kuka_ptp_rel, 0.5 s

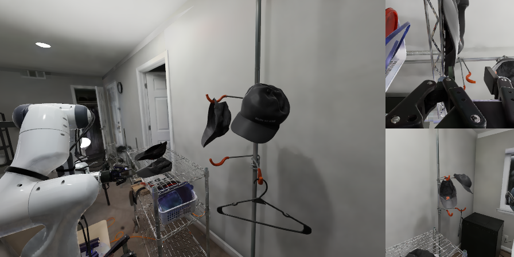R joints 81 34 5 -122 -77 82 -110, 302 419 32, 94 -33 1, -2 -3 100, 45. Camera 135 -519 444, 59 79 -15, 80 -60 -4

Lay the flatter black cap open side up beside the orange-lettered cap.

PTP_REL {A1 0.00, A2 -0.08, A3 0.04, A4 -0.22, A5 -0.19, A6 0.01, A7 0.08}
GRIP(44.0)
